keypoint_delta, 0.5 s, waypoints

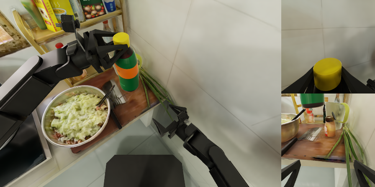R 96 511 198, -63 18 75, 77 1 64, 99. L -52 224 294, 94 -19 27, 29 5 -96, 42. Base. Camera 613, 0 86 50, 100 0 0

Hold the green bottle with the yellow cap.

R500500500500500500500500500 L526582530483512422527515342
